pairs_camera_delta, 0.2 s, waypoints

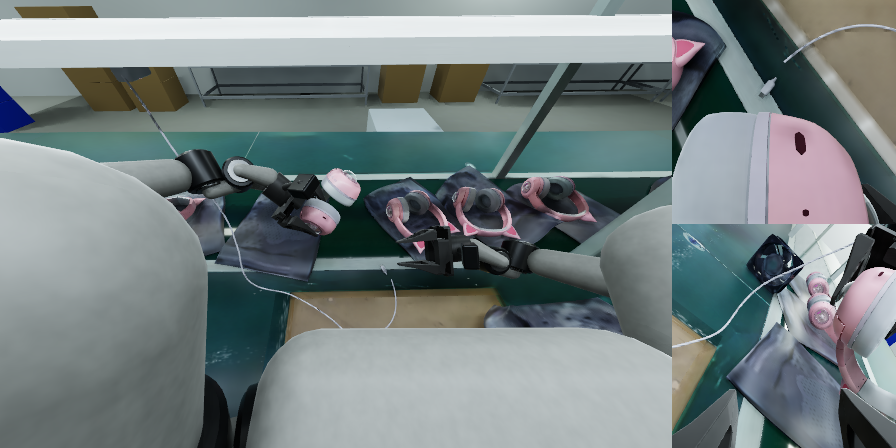R 143 62 456, -100 8 -1, -8 -100 0, 44. L -36 -5 480, 72 59 36, -47 80 -37, 61. Base. Camera 552, 0 -69 -72

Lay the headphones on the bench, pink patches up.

R: position x=+0 y=+0 z=+0 rotation rx=+0.0 ry=+0.2 rz=-0.1 grip=+1 | L: position x=+27 y=+3 z=-29 rotation rx=-2.3 ry=+2.9 rz=-8.7 grip=-16 | base forward=+0 left=+0 turn_left=+0.0
